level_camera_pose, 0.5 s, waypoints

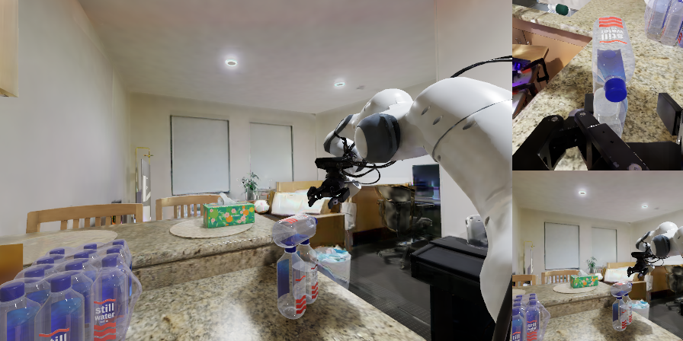R 210 108 682, -58 44 -68, -76 0 65, 63. Camera 364, 0 -1 100, 100 2 0
R552527421442544432424500565063

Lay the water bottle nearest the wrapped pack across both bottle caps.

R553526421441542431424500565062
